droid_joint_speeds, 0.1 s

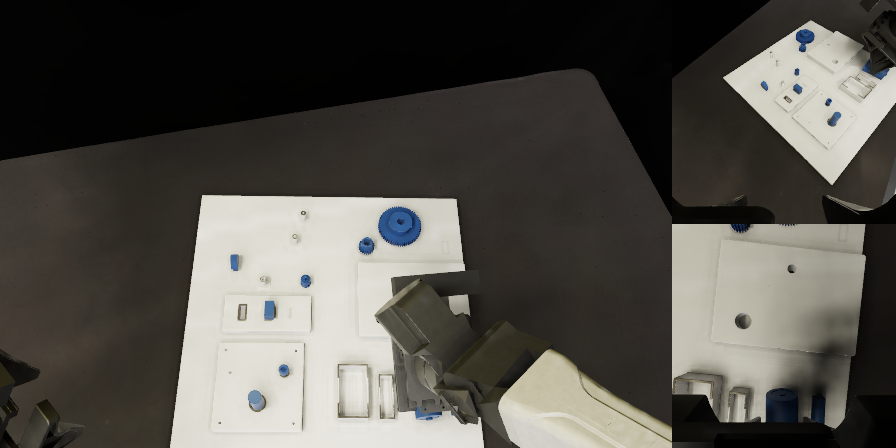R joints 27 85 49 -38 11 34, 238 -139 35, 33 -6 -94, -15 -99 1, 42. L joints 18 85 73 -66 45 71, 298 252 170, 38 -62 -69, -86 -52 0, 74. Camera 141 20 744, 44 -14 -89, -25 -97 3

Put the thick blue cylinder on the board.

[0.00, 0.00, 0.00, 0.00, 0.00, 0.00, 0.46, 0.00, 0.00, 0.00, 0.00, 0.00, 0.00, 0.00]
